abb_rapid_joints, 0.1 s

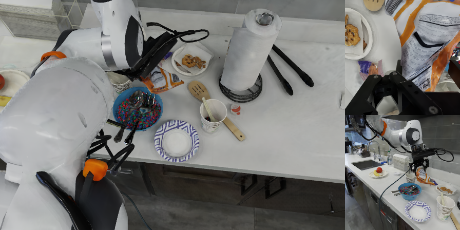R joints -17 22 11 -99 -14 130 -49, 687 -107 171, 15 -15 -98, -75 63 -21, 67. Camera 167 -207 873, 46 2 -89, 2 -100 -1
MoveAbsJ [-16.8,22.1,11.3,-99.3,-14.5,130.1,-48.8], vmax, fine, tool0;
g_MoveTo 67.2;

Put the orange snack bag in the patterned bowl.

MoveAbsJ [-21.6,14.1,13.1,-111.7,-8.7,134.7,-59.4], vmax, fine, tool0;
